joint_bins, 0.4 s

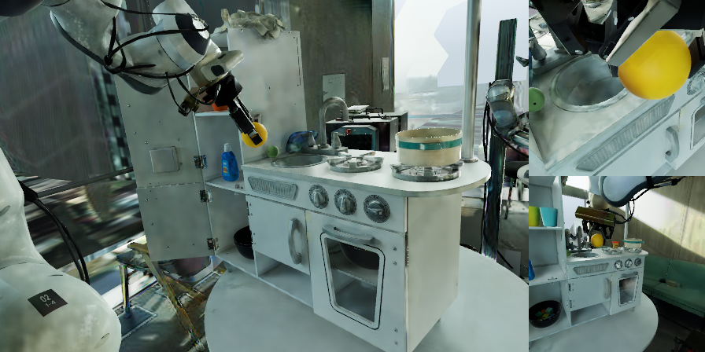R joints 3 -11 17 -116 -24 124 80, 577 144 97, 45 -23 -87, -72 -67 -19, 63. Camera -65 -387 204, 75 61 -24, 60 -79 -10

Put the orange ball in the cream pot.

118 133 98 148 147 116 44 62
